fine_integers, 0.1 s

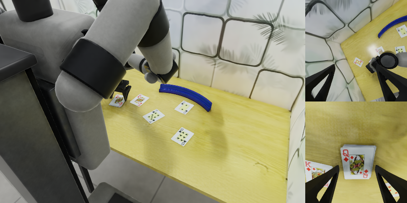R 362 149 23, 0 1 -100, -20 98 1, 75. L 407 154 402, 60 0 -80, -48 -80 -35, 89. Camera -262 -383 644, 68 37 -63, 48 -88 0
36157,14928,2295,-3127,31259,114,7452,40651,15386,40151,-26683,8820,-8901,8932

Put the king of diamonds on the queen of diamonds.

36142,14948,2310,-3127,31259,114,7548,40509,15254,39956,-26679,8822,-8902,8932
